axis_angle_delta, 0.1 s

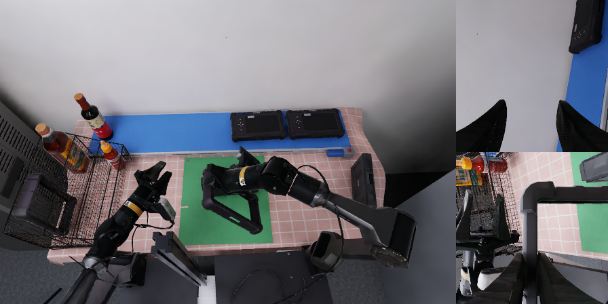R 167 26 295, 24 70 -67, -18 -65 -74, 10. L 236 168 250, 86 -51 -10, -22 -18 -96, 40. Camera -140 -20 965, 51 -1 -86, -5 -100 -2

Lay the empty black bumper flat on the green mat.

right position: 1.7 0.3 3.9; rotation: 0.97 0.00 -0.26 10.0; gripper: 0.0
left position: -1.8 -2.2 -0.5; rotation: 0.00 0.02 -1.00 5.9; gripper: 4.0
